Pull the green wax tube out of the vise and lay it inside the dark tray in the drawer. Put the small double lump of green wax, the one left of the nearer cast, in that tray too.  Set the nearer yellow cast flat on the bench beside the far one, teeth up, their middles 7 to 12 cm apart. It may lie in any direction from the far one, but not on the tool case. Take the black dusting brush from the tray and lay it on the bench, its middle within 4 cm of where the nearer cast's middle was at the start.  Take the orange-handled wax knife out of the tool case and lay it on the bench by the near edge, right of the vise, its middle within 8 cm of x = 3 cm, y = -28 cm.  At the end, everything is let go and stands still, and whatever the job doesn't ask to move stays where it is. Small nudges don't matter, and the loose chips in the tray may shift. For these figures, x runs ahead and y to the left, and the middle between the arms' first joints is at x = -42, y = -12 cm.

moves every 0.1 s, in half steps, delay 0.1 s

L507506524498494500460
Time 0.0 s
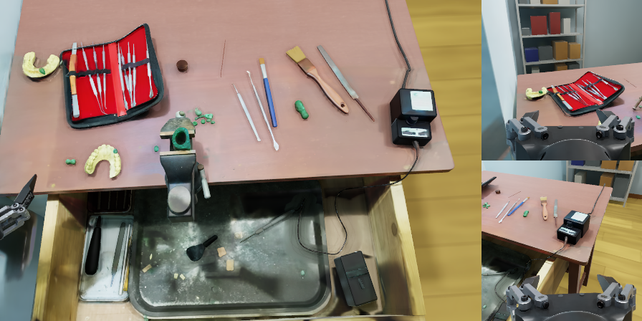C567 R603657290464558573591506541090e607620150 L404650308523528593597495478090e403658155

L512512551498488500460
L530514586498482500460e458532586
L535520608496476500464e442532619
L548524616494476500475
L546526620494476498487
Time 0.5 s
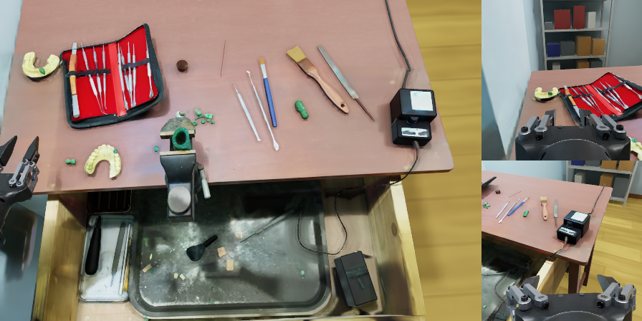C567 R603657290464558573591506541090e607620150 L406655326504531595600495497032e396664174

L546526622488478501500e443498689
L538526622484478505500e452478706
L529516608475482513500
L524516593469486515500
L505500572469492517500e456390664
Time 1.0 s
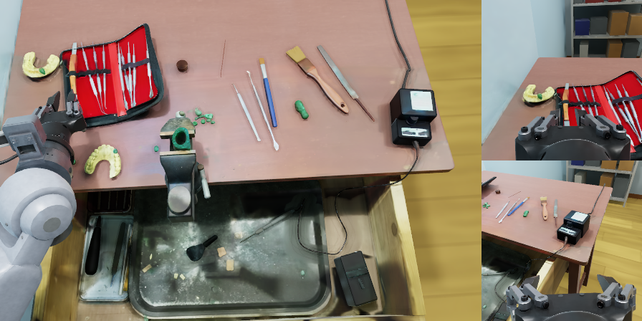C567 R603657290464558573591506541090e607620150 L415662354484547587598500519024e385660220

L499500554467494516500e463380636
L486492539467494518500
L490494532467496516500
L485496525465494510500
L481496523466492504500
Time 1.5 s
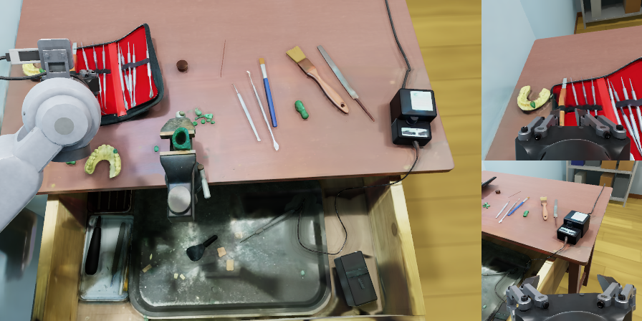C567 R603657290464558573591506541090e607620150 L416664364474570567596517520024e380633252

L481496519470494495500
L479498513473494489500e494372534
L474500505477494483500e489374513
L470496503481494479500
L472500499485496477500
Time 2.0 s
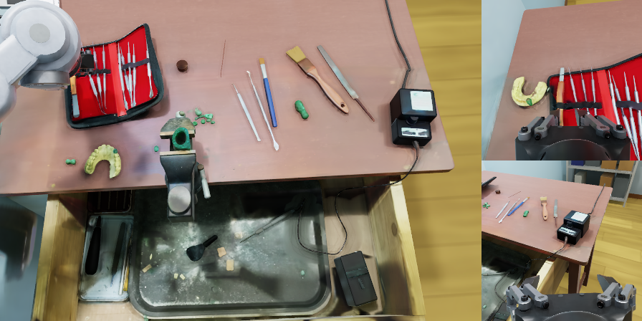C567 R603657290464558573591506541090e607620150 L415666367482587545598510519024e379603262

L474500497487498477500
L474502493491500484500e509384488
L468496496494498492500
L486500497
L488498501
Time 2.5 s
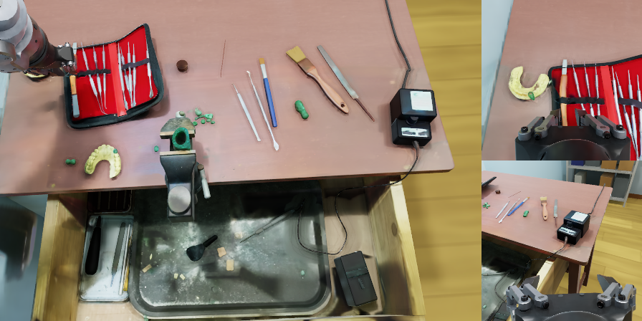C567 R603657290464558573591506541090e607620150 L412667366498593537598495519024e380578260

hold
hold
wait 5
L500520502
L500540502496500500500
L500550500494500500500
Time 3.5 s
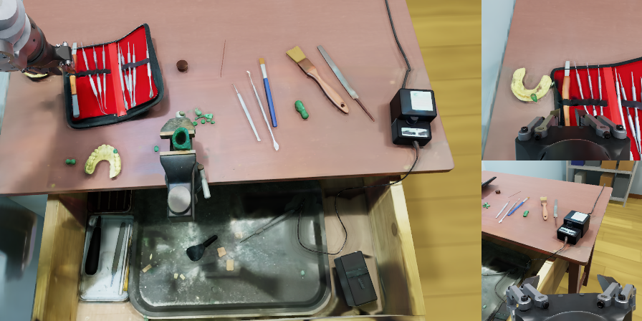C567 R603657290464558573591506541090e607620150 L411669366498593536598495519024e381577261

L498542500494500500500
L496524500498500500476
L496508498500500500476
L498502500500498500486
L498502498500498500490
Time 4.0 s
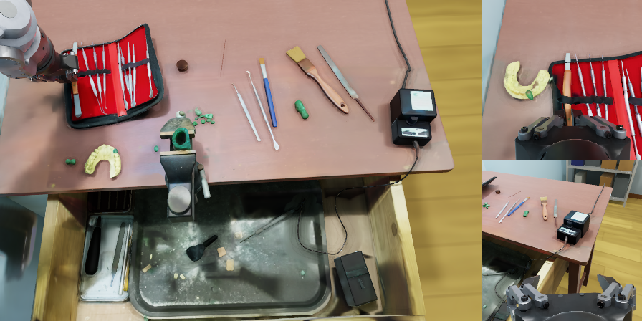C567 R603657290464558573591506541090e607620150 L411675366498594534598495519011e382579263

L498502500500500500490
L498502500500500500490
L499498486496502500490
L501494474494506500490
L500492452494512502490
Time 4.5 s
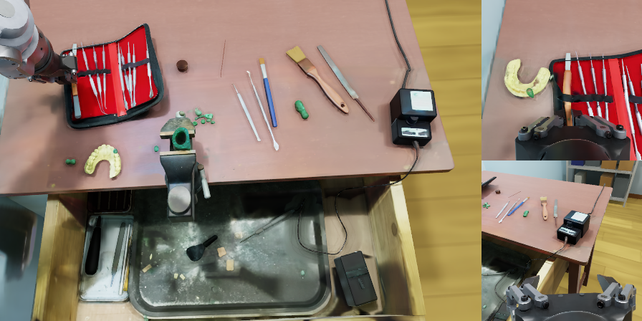C567 R603657290464558573591506541090e607620150 L411675365499595533598494518011e383576262

L499492436494516502490
L496492424494516500490
L490492421494516502490
L490482425494518502490
L489472431496520502490
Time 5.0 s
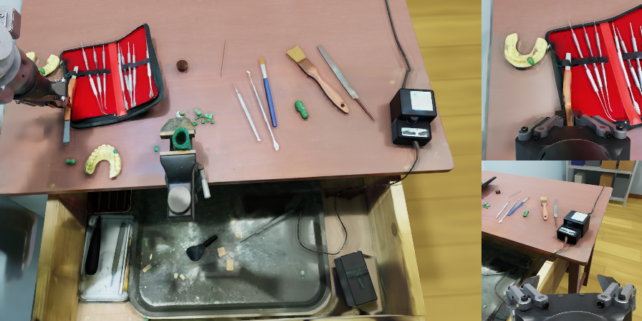C567 R603657290464558573591506541090e607620150 L411673349504596527600494505011e384560255

L490460459498520502490
L493458480498516502490e569416487
L490470496500508504490
L490488500
hold
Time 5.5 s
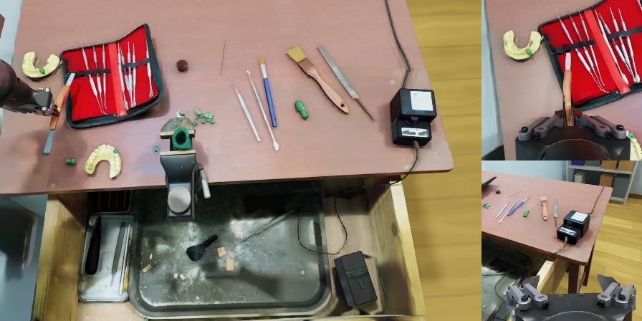C567 R603657290464558573591506541090e607620150 L410665341507597525600495492011e394542249

hold
hold
L520480497502508500490
L540460494502518500490
L572432491502528500490e579432486
L585418488502534502490e599422479
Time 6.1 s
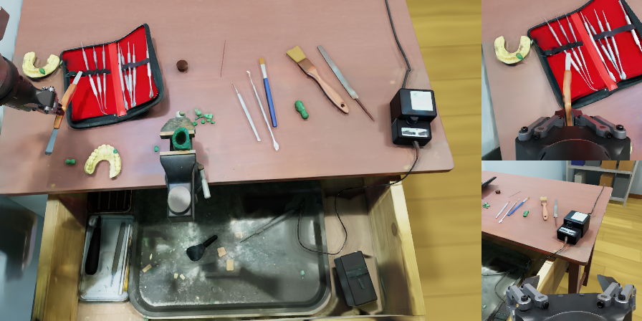C567 R603657290464558573591506541090e607620150 L416660340510596525598494483011e398538248

L591414486502538502490
L595420485502538500490
L609434485504540500490
L621446484504544500490e555470485
L629468480502544498490e558478499
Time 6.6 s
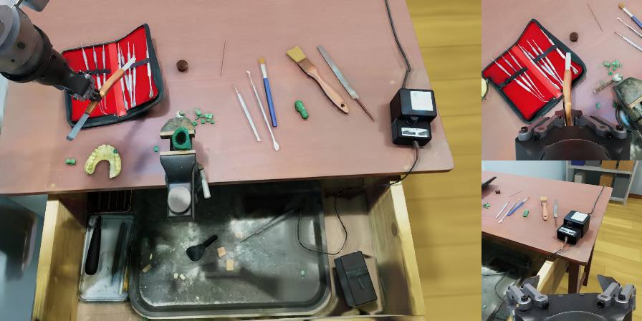C567 R603657290464558573591506541090e607620150 L442641337518596522587495450011e415525243

L629482484502544498490
L631494482502544498490
L633500482502544498490
L635500483502544498490
L635500483500544498490
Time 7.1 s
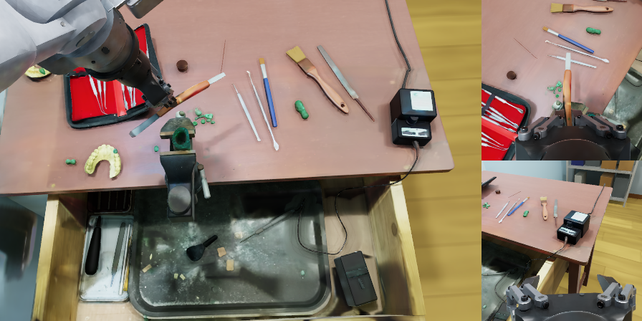C567 R603657290464558573591506541090e607620150 L475638333526595515560496420011e426524246

L637500483500544496490
L637500485502544496490e526528549
L633510484502542496490e523538557
L635520481500540496490
L615556482500534498490
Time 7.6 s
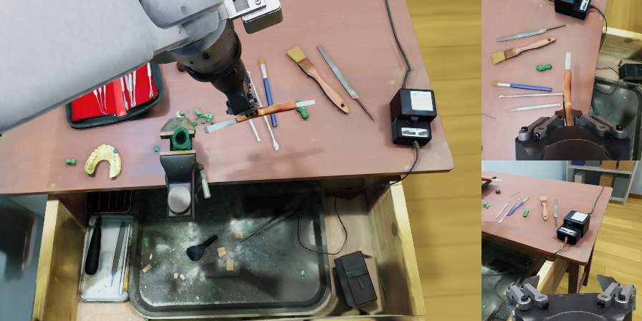C567 R603657290464558573591506541090e607620150 L508640328532595504526496403011e435530257

L595586483500524498490e524568575
L559610485498512498490e496582582
L545612482496506496490
L523588489
L513566489e490552540
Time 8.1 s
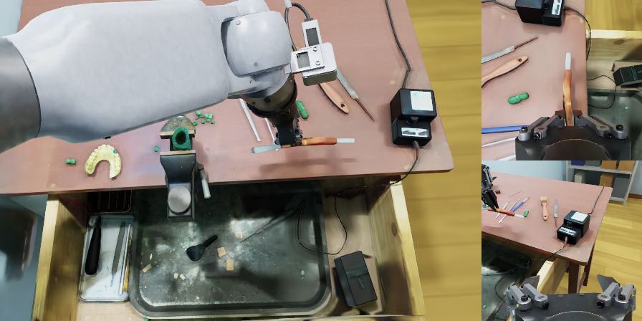C567 R603657290464558573591506541090e607620150 L526662325533594500511496401011e441544272

L506550496e478548533
L508542492
L506538494
L504538496
L502526496500500500516e493524514
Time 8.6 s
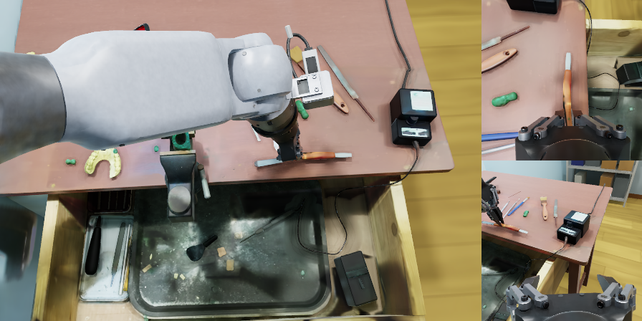C567 R603657290464558573591506541090e607620150 L527674324534594499510496401011e440553279

L500510498500500500516e490516510
L500504496498498500513
hold
hold
hold
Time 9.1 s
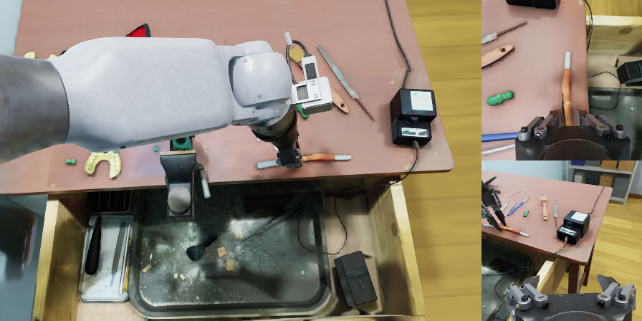C567 R603657290464558573591506541090e607620150 L527676324533594499511495401026e439555279

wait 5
L496476500
L492450500
L478412503502494500500
L464394500502490500500
L438396499502484500526
L418410498500478502526
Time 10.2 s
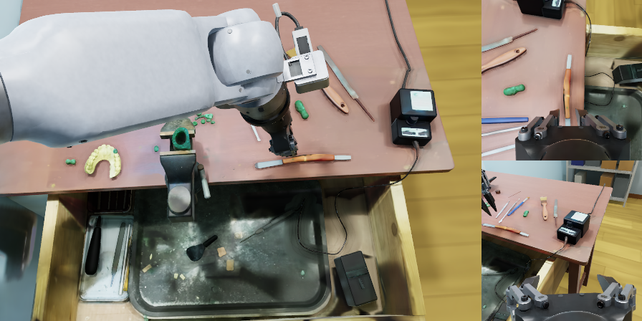C567 R603657290464558573591506541090e607620150 L521659323533594501517495402030e433546272

L402422497500474504518
L398430499500474504505
L390442495500472504500e468432410
L382452494502472504500e476436407
L378474492502472504500
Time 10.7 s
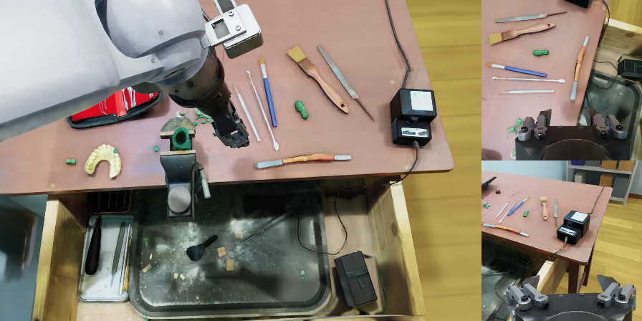C567 R603657290464558573591506541090e607620150 L496642322530595507540495408052e419532255

L378488490500472504500
L406502487498480502500e480478449
L434506493500486502500e502478462
L464506494500492502500
L488502497
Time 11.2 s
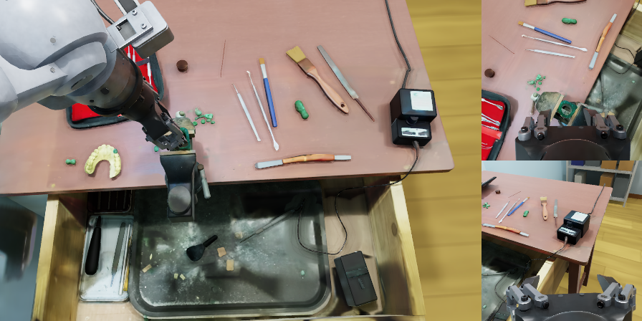C567 R603657290464558573591506541090e607620150 L473640321526596512556495417052e413525241

hold
hold
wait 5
L504514500
L508530502
L508536498e543492514
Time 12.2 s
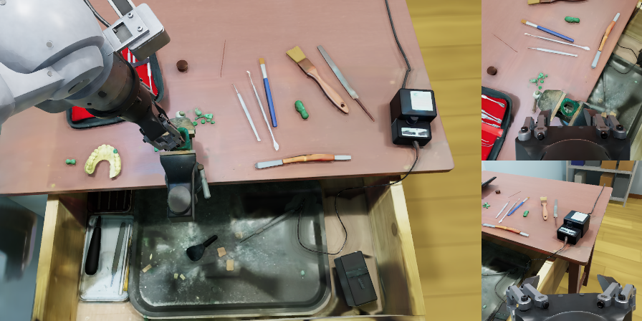C567 R603657290464558573591506541090e607620150 L473641321526596513557496418052e414525241

L506532498e552486511
L498528500
L500526500
L502518498498500502460
L500508498498502502460e514498503
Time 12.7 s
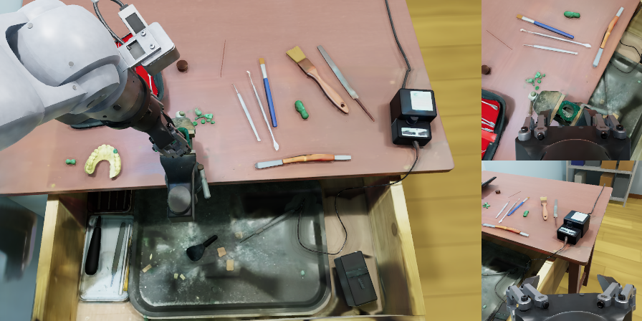C567 R603657290464558573591506541090e607620150 L474648321526596513557496418046e421524244

L500502500500500500460
L498500502500500500469
L498500502500500500469
L500500502500500500469
L500482502
L500462502
